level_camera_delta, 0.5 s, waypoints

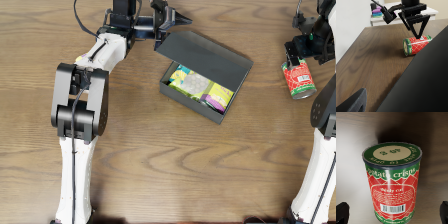R 375 817 428, 3 99 -10, 98 -1 19, 87. L 55 764 497, 99 13 1, 0 11 -99, 46. Camera 913, 0 94 33, 100 0 0

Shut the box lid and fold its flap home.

R500500500500500500501 L471527482527502501499
